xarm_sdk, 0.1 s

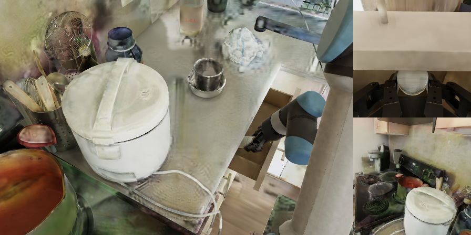R 332 -407 76, 42 0 -91, 0 100 -1, 40. Camera 266 247 905, 32 -58 -75, -88 -48 0
arm.set_servo_cartesian([332.2, -407.4, 75.8, -179.6, 25.1, -179.7])
arm.set_gripper_position(398)

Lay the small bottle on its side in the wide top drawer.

arm.set_servo_cartesian([343.5, -407.6, 62.5, -179.9, 26.7, -179.8])
arm.set_gripper_position(0)
